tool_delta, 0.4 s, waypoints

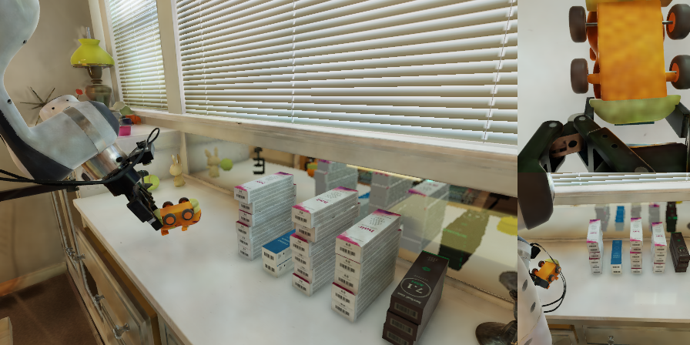R -263 321 672, 48 86 16, 32 0 -95, 67. Camera 388, -1 28 96, 100 2 0

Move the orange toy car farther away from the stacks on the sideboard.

R499502499500500500460
